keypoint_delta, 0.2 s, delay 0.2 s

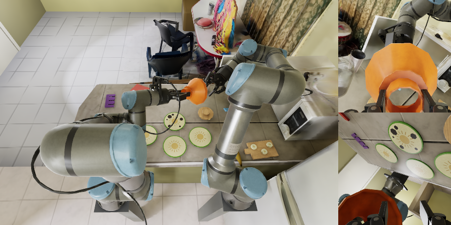R 223 785 691, -70 46 -55, 71 56 -43, 46. L 89 706 611, 83 34 45, 56 -46 -68, 48. Camera 997, 1 82 57, 100 -1 0

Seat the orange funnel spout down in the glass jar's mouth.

R505521483491456499471454489 L500500500477518527523481472
